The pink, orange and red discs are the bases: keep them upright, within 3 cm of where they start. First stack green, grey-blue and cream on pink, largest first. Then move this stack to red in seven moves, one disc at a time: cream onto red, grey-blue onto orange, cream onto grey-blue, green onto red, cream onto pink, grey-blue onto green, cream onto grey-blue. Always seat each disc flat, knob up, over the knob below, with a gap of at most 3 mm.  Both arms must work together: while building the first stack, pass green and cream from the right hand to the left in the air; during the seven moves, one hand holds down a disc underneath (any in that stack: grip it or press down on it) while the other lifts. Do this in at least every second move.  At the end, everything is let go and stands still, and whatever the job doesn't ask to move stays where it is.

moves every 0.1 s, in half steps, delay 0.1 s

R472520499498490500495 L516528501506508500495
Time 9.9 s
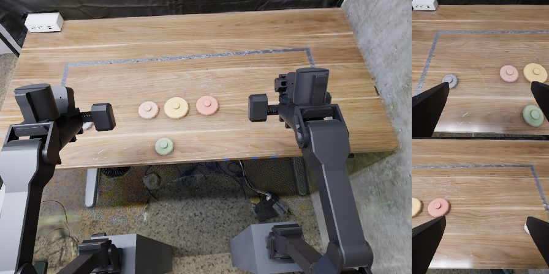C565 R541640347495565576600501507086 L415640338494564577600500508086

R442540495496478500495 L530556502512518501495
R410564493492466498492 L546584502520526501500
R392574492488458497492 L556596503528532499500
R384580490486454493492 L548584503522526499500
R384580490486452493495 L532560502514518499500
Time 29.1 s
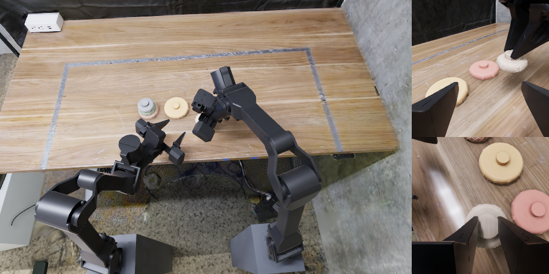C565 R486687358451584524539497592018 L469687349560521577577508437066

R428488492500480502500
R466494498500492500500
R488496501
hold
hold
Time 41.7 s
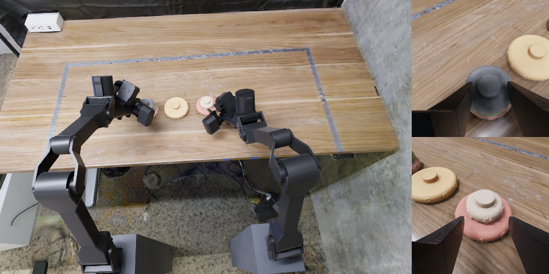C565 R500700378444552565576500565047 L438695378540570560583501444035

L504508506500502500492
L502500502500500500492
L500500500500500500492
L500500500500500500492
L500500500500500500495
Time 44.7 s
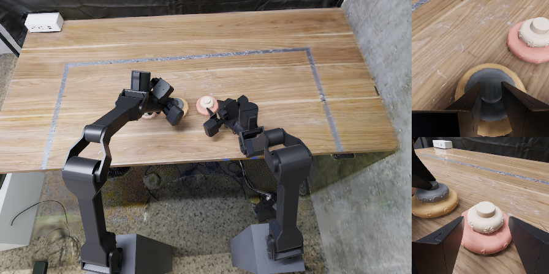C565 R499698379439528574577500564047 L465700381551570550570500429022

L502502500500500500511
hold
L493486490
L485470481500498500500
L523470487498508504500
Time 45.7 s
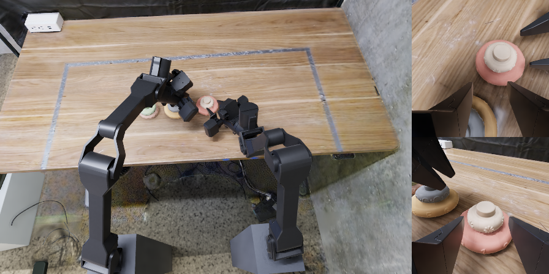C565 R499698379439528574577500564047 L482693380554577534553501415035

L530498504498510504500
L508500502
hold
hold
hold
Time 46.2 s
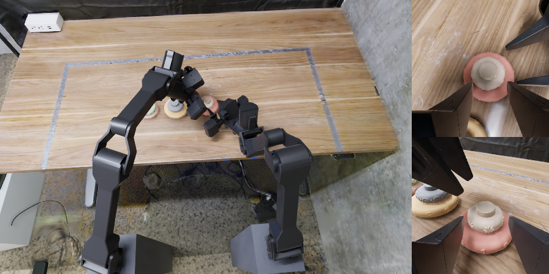C565 R499698379439528574577500564047 L488693381554579529547501412035

hold
R496520506 L514516509
R493538512 L529528518500504500500
R494538508 L531534516
R496528502 L525528511500504498500
R500512502 L518518509
R500506500 L514512507
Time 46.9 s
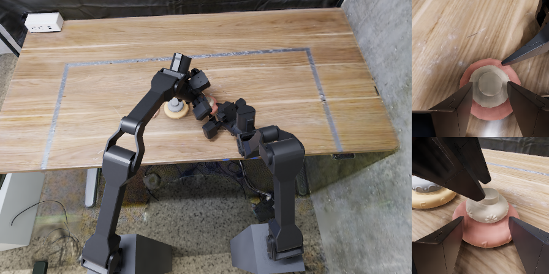C565 R498705380438528574577500564047 L493699383555579528544501410035

R500506500 L508504504500500500495
R500510500 L504500500500500500495
R500514500 L500500500500500500492
R500514500 L498500500500500500492
R500512500 L500500500500500500492
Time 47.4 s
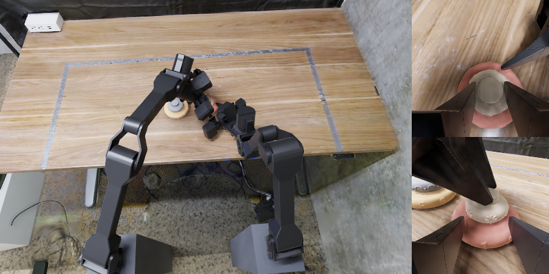C565 R498705380438526574577499564047 L495700384555579528544501410024

R502510500 L500502500500500500492
R502510498 L500488500500500500495
R502510498 L500476500500500500492
R500510498 L482452499500496500492
R500510498 L462438496500494500495
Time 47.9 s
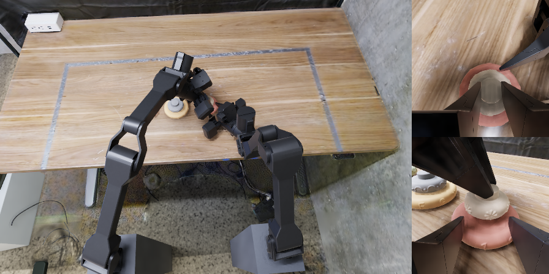C565 R498705380438526574576500564047 L494697384555579527544500410018

R502510498 L424450494500488500506
R502512498 L402470491500482500500
R500510498 L392496490498480500500
R500510498 L394510490498480500500
R502510498 L424520494500486500500
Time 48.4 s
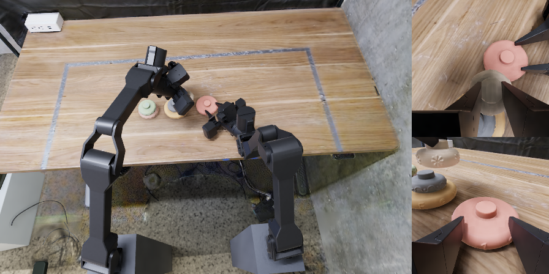C565 R498705380438526574576500564047 L474689382551579534556500417017

R500510498 L450524495500490500500
R500512498 L482514497
R500510498 L494504498
R500508498
R500510498
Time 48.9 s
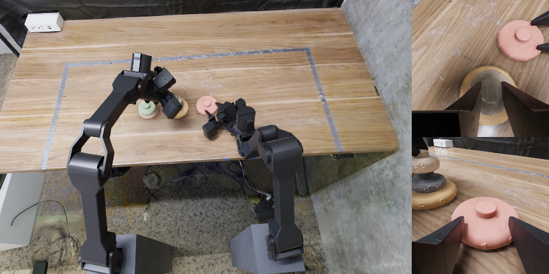C565 R498705380438526574576500564047 L465692381549579537560500420017

R502512498
R502512498
R500510498
R502510498
R502510498
R502510498
R500510498
R500512498
R500510498
R502508498
R502510498 L500508502
R500510498 L498514504
R500512496 L500518502
R500510498 L500516500
R500510498 L502512500
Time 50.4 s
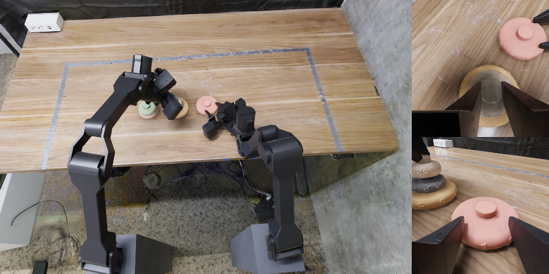C565 R498705380438526574576500564047 L465695382549579537560500420018

R502512498 L500508500
R502510498 L500506500502500500520
R500510498 L500502500502500500520
R499468488496498496500 L500502500500500500512
R495426480494498496500
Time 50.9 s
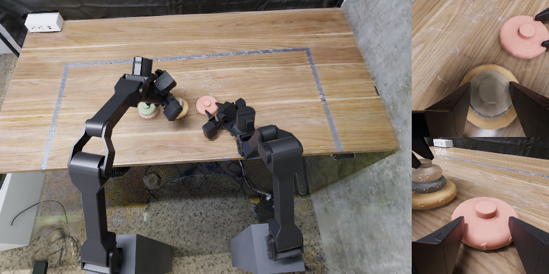C565 R498704380438527574577500564047 L465696382549578538560501420039

R466396468488490491500 L483480489500496500500
R438386461487480487500 L465458478502490498500
R400420467481470479495 L435458471513470487515
R373452477479464475495 L416472468523454475515
R358484491479462473494 L408496465534450468523
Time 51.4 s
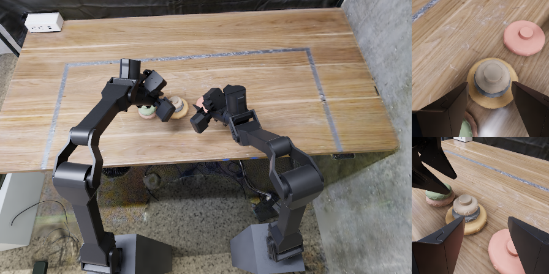C565 R483684373432543559566500575042 L456689377547573549570502429050

R358504501481462473500 L410506467540454468514
R367530517485466473500 L421542470544462470523
R374546525489470475500 L433568474545468474513
R407546525493478484500 L455570482533480482508
R435536523497486490500 L471556486521488489500
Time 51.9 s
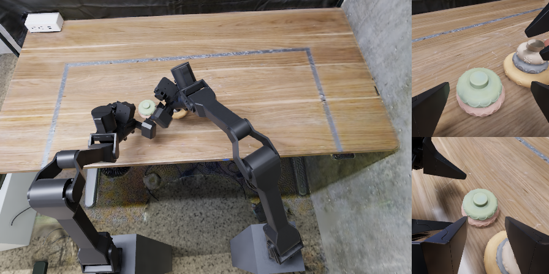C565 R450689375430565531540500592039 L437697371538538584591501459084

R471520515498494496500 L486526497510496497500
R490506503 L498510496
hold
hold
hold
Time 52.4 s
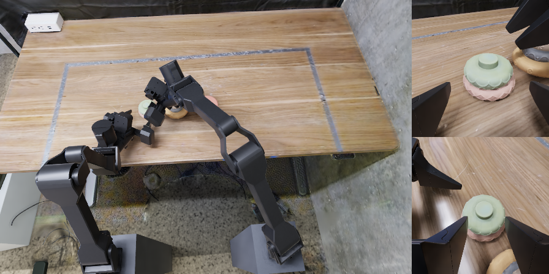C565 R444693377431567527536500593039 L434702370536531588592501462083

hold
R486516505 L505512514
R471530511500496500500 L509526526
R469534510 L513526529500502500500
R472526509 L513520525500504500500
R482518507500498500495 L509514518
R488512507500498500495 L507510514
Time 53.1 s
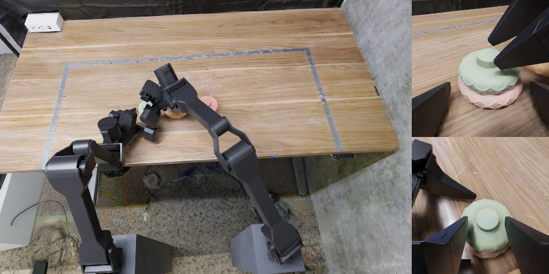C565 R438700379431567525534500594036 L437708375538532587592501460083

R492508504500500500492 L504504506500502500495
R498502502500500500492 L500500502500500500495
R500502500500500500492 L500500502500500500492
R500502500500500498492 L500500502500500500492
R502504498500500498495 L500500500500500500495
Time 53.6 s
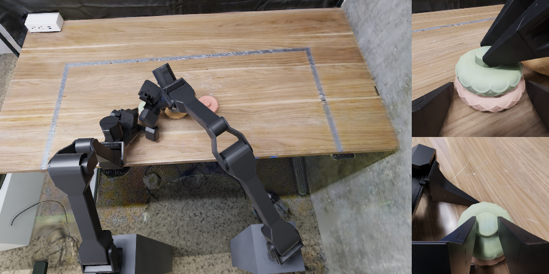C565 R437700380430567525534500594020 L437708376538532587591501459071

R500502500500500500492 L500498502502500500492
R502486500500500500492 L500500500500500500495
R500470498500500500495 L500500500500500500495
R526444501500504500492 L502500500500500500492
R550420505500508500495 L500498500500500500495
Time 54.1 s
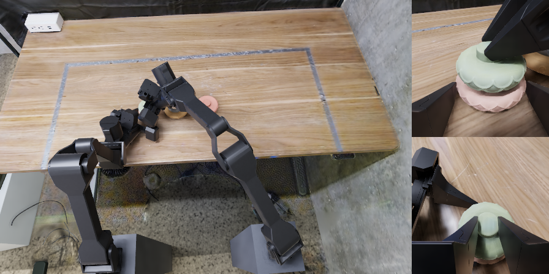C565 R438698379431568525534500594018 L437708376538532587591501459069

R586420508502514500495 L500500500500500500495
R606430508500518500506 L500500500500500500495
R624460508500520500500 L500498500500500500506
R632480511500522500500
R634510513500524500500
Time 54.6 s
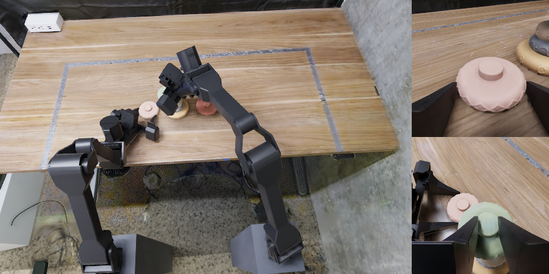C565 R462681382435568534547500588018 L437708376538532587591501459069

R632524513500526500500
R614550512500524500500
R596572509500520500500
R564568505500512500500
R542554504500508500500
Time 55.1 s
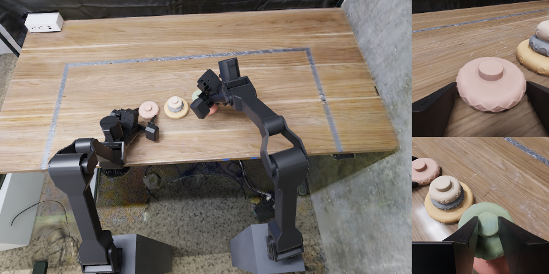C565 R490692384443568546563500578018 L437708376538532587591501459069

R520524503
R504506500
hold
hold
hold
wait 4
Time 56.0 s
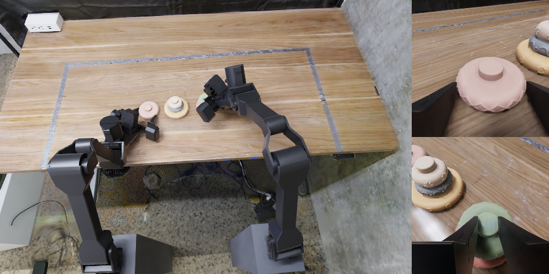C565 R493697385444568548565500576018 L437708376538532587591501459069

hold
R500508500 L500502500500500500515
R500516500 L500502500500500500515
R502522498 L500502500500500500509
R500520498
R500514500 L489494475500498500500
R500510500 L478486453500494500500
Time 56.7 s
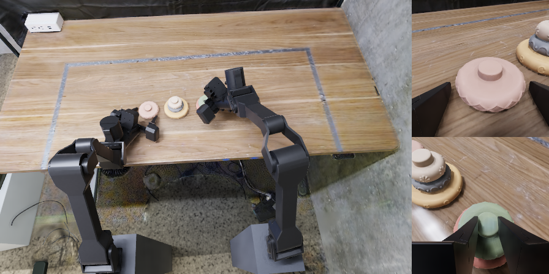C565 R493700385444567548565500576018 L437708374538532587592501460082

R500506498500500500519 L497474446492500504495
R500506498498500500519 L525464449483510509495
R500504498498500500511 L551454477469522516492
L566450499459530524492
R511488485500502500500 L567446522458536528492
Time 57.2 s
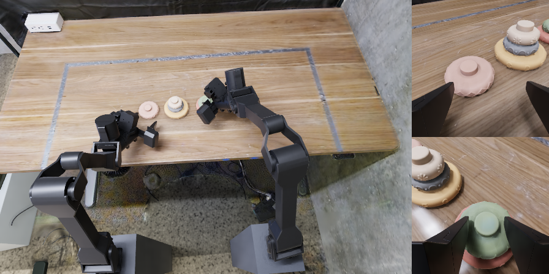C565 R494700385444568548565500576036 L442700366542548577588501452069

R522474467500506500500 L563452525460538530492
R499486446513522513495 L554458537466542532492
R472502430525536525495 L552464543470546532492
R433516438536536536492 L540474542479540525492
R412516461544532538492 L532480538487534517492
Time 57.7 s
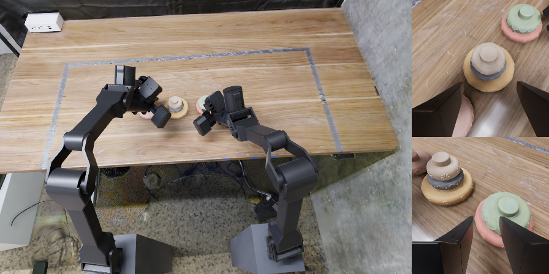C565 R491699374446555564576500564028 L456690374546579541564501424048

R424510492537522528492 L515490523494518508496
R439506511523514519493 L504494508498506502492
R471500517512506509492 L500500500500500500495
R490500505504502502494
hold
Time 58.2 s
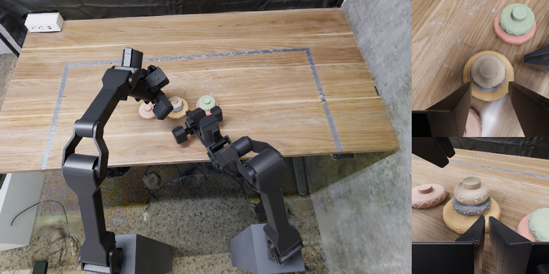C565 R476700373449529581585500553007 L459689377546583531555501417037

hold
R498500498500498500505
hold
hold
R502500500500500500505
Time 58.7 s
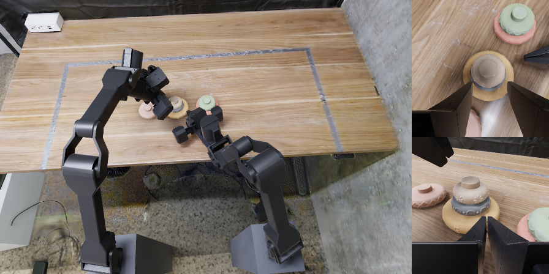C565 R477700373449529581585500553001 L459689377546583531555501417036

R502500500500500500505
R500502500500500500505
R500500500500500500505
R500500500500500500505
R489510517502500500505 L514516509500502500500
R478524535500500500505 L527530517500504500500
R484526529500502500505 L531532520500506500500
R493522512500500500505 L525528517
R498514500500500500505 L515518513
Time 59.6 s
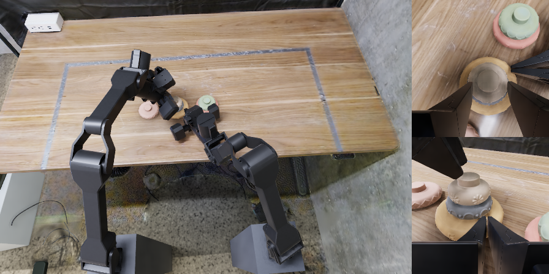C565 R474704377449529581585500553001 L463694380547583530553501415036

R500506500500500500505 L512514507500502500500
R502508500500500500505 L508506504500502500495
R500512500498500500505 L504502502500502500495
R500514500498500500505 L502498500500502500492
R500516500498500500505 L500502500500500500492
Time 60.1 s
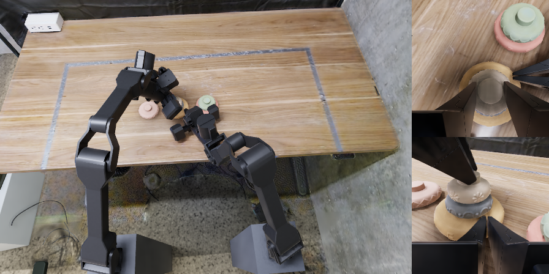C565 R474705378449527582585500553001 L465696382547583529552500415029

R500514498498500498505 L498500500500500500492
R502512498498500498505 L500502500500500500492
R502512498498500498505 L500484500502500500495
R502512496496500498505 L498470498500500500492
R502512496496500498505 L458462496500492500492
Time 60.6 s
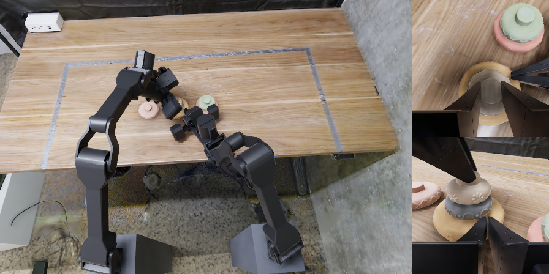C565 R473705378449526582585500553001 L465695382547583529552500415018

R502512498496500500505 L418464492500484500495
R502514496498500498505 L386494490500476500506
R500510496498500498505 L380516490500474500500
R502510498498500498505 L414540492500482500500
R502508498498500500505 L450546495500490500500
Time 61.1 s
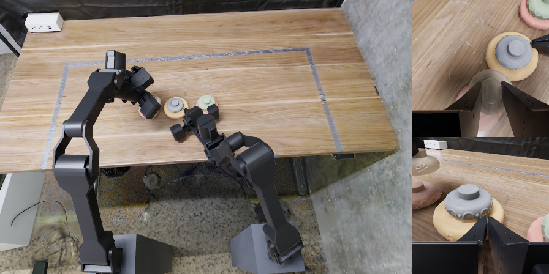C565 R473705378449526582585499553001 L443692380542583536565500424017

R502510498496500500505 L482528497
R502510498498500498505 L492508500
R502510498498500498505
R502508498498500500505
R502510498496500500505
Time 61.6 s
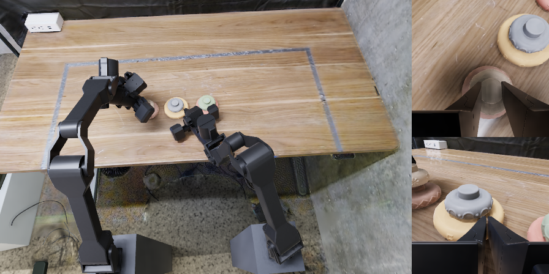C565 R473705378449526582585499553001 L439697379541583538567500426017

R500510498498500498505
R500510498498500498505
R502508498498500498505
R502508498498500498505
R502510498498500500505
R500508498498500500505
R500508496496500498505
R502510496496500498505
R502508498498500500505
R502510498498500500505
R502512496498502498505
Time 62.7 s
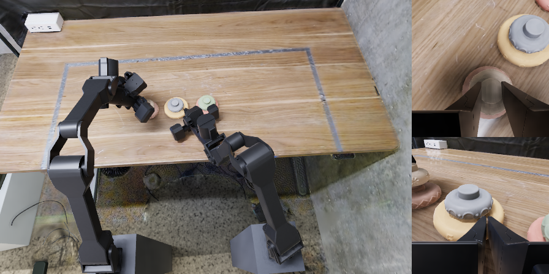C565 R473705378449526582585499553001 L439697379541583538567500426017

R502510496496500498505
R502508498496500498505
R502508498498500500505
R502508498498500500505
R502508498498500500505
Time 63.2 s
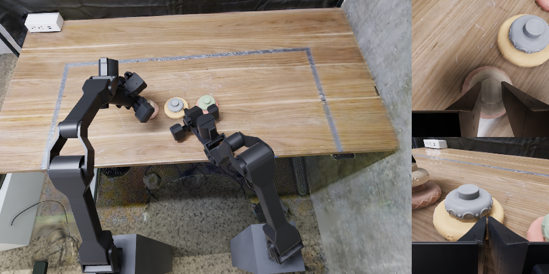C565 R473705378449526582585499553001 L439697379541583538567500426017

R511486485496500498505 L500506500
R517460473496500498505 L498514500
R503454486481484485518 L500518500
R485456509467468474518 L500518500
R481462517464456468524 L500512500
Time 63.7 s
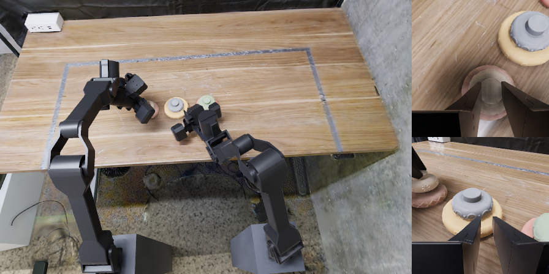C565 R474700375446538575581499559017 L439699379541583538567500426017

R481468513466452466514 L500508500
R481466513474450467509 L502504500500500500520
R481466513480448469500 L500502500500500500520
R491480510489468483500 L498502500500500500512
R498490504498488496500
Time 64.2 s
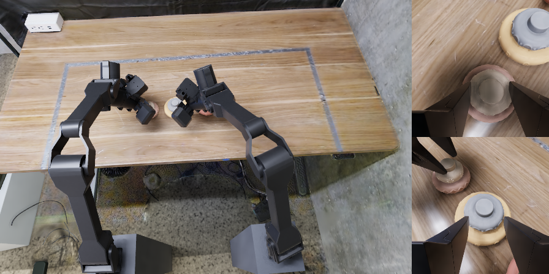C565 R470693378438570534547499588037 L439700379541583538567501426037

L492484492502494498500
L485468483504486496500
R500496500 L483482481515470487523
R500494502 L487502481525458477523
L493520482536458470535
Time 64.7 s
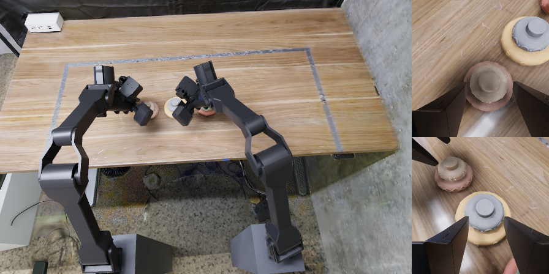C565 R470693378438570535548500587037 L437696376539577549577502436055

L495520482542462470521
L493520480546470472512
L493524476543478476500
L495514486527488487500
L496506494508496496500
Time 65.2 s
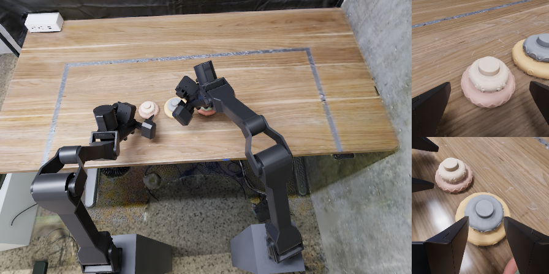C565 R470693379438570535548500588037 L436701372536545582592501460083

hold
hold
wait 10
R486516507
R471530515500498500500
R469532516498496500500
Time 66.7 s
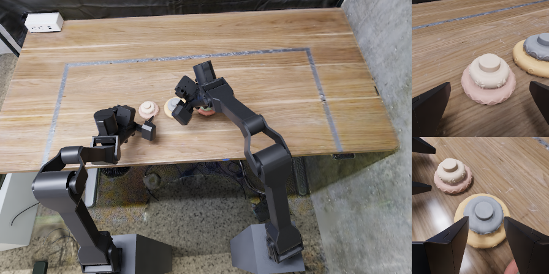C565 R468696380437570535548499588037 L435702371535544583592501461083

R475528515
R485518511500498500495
R488514505500498500495
R494508504500500500492
R498504502500500500492
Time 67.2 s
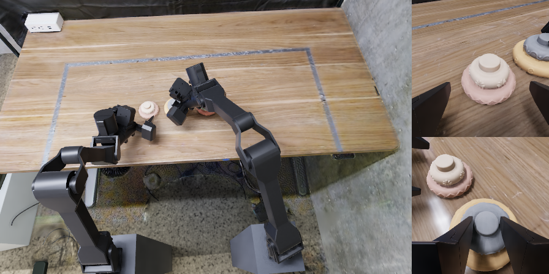C565 R464700382437570533546500589029 L435702371535544583592501461083

R500502500500500500495
R502502500500500500492
R502502500500500500492
R500502498500500500492
R500488500500500500492
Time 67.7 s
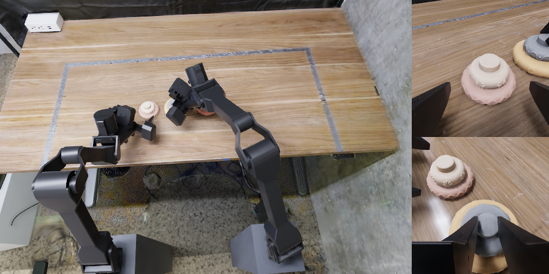C565 R463700382436570533546500589018 L435702371535544583592501461083

R502476500500500500495
R522454503500504500495
R538438502500506500506
R574450506500514500500
R596466509500518500500
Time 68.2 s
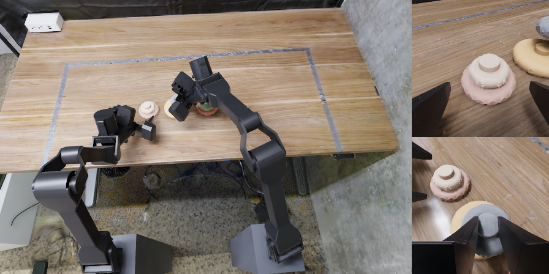C565 R471690382438570535550500587018 L435702371535544583592501461083

R608496510500522500500
R606508510500520500500
R576518506500516500500
R548524503500510500500
R520514501
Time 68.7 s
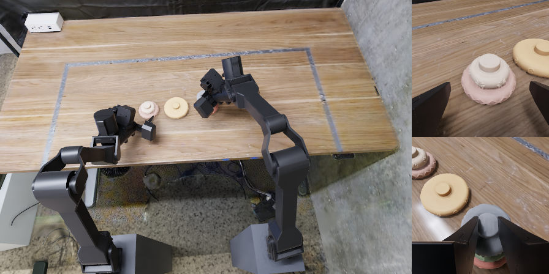C565 R492691385444570544562500578018 L435702371535544583592501461083

R506504502
R500498502
hold
hold
hold
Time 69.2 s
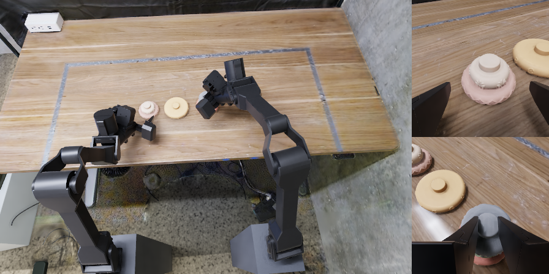C565 R493692385445570545563500578018 L435702371535544583592501461083

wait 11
R498508500 L496502492514500493500
R500516500 L493502484529498487500
R500520500 L495504486520498491500
R500518500 L498500496506500496500
R500512500
R500508500
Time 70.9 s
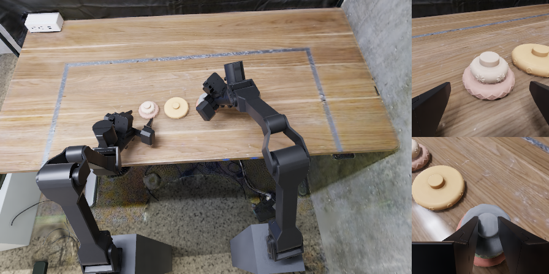C565 R493696385445570545563500578018 L434702369536531588592500462083

R500506500500500498519
R500504500500500498519
R502504500500500500512
R500500500
R509486490
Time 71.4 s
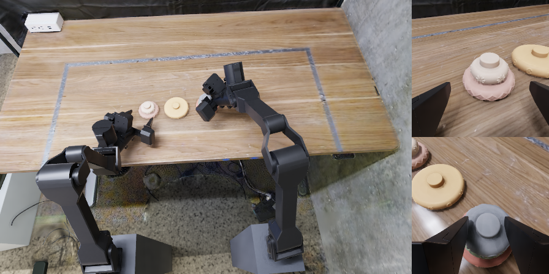C565 R493696385445570545563499578037 L434702370536531588592500461083

R515472483
R479478481500494500500
R439490485500488500500
R397498485500480502500
R382498488502478502500
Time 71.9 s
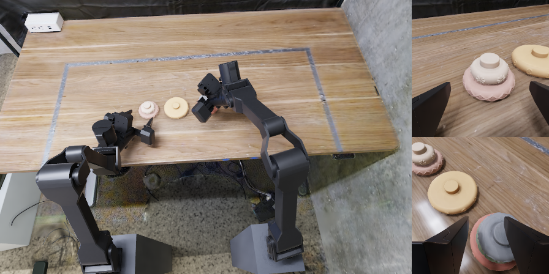C565 R486692381442570542558499581037 L434702370536531588592501461083

R372498487502478502500
R371498485502478502500
R378500488502480504500
R384500490502480504500
R412498491502486502500
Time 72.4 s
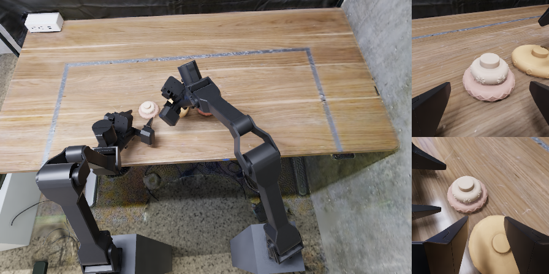C565 R455693378434568531542499591037 L434702370537531588592501461083

R434498493500490500500
R470500496
R492498500
hold
hold
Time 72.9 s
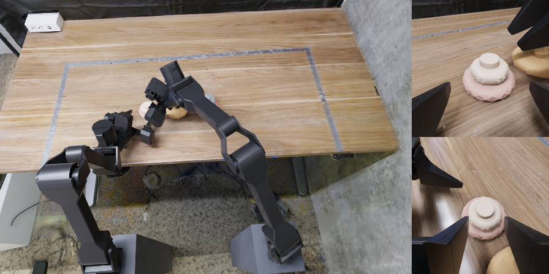C565 R445693377432568527536500593037 L434702370537531588592501461083

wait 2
R486516507500498500500 L505514512
R469530512 L513526525500502500500
R465530510500496502500 L513526529
R472526509 L511520525500504500500
R482518507500498500495 L507516516
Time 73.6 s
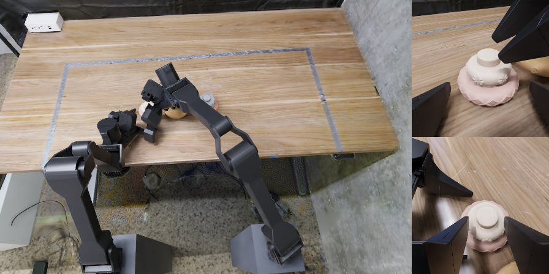C565 R440698378431568526535500594037 L437706374538531587592501460083

R486512505500498500495 L505512514
R492504504500498500492 L504508506500500500495
R496500502502500500492 L500502504500500500495
R500502500500500500495 L500500500500500500492
R502502500500500500492 L500500500500500500492
